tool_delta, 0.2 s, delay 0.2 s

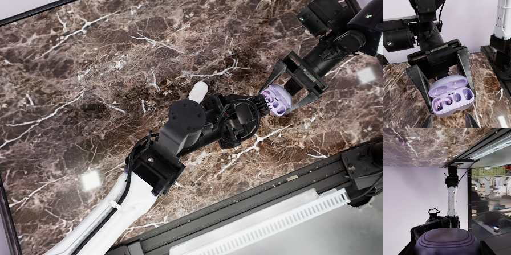R 178 574 163, -71 34 -62, 65 -3 -76, 65. L 127 534 140, 87 25 43, 40 16 -90, 34. Camera 766, 0 98 18, 100 0 0

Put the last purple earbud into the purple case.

R500500500500500500496 L451486464483461520499
